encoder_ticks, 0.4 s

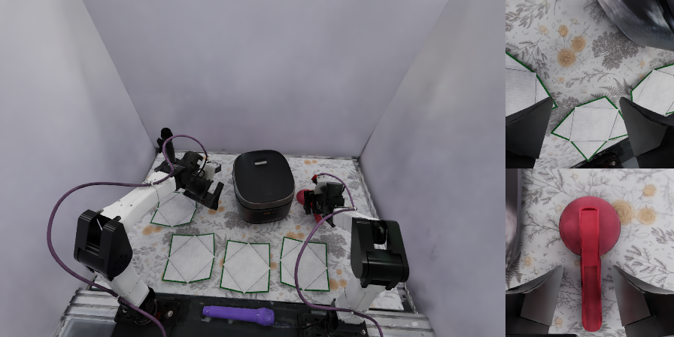R joints -1 105 54 8 -14 -11, 442 -280 39, 71 22 -67, 29 -96 -1, 66. L joints -17 100 84 -50 13 6, 360 164 141, 32 -32 -89, -46 -88 15, 92. Camera -72 -45 850, 66 4 -75, 7 -100 1
2038,3240,2662,2139,1891,1924,66,1856,3187,3005,1481,2193,2121,92

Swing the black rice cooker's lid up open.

2034,2948,2505,2197,1802,2214,80,1856,3187,3005,1481,2193,2121,92
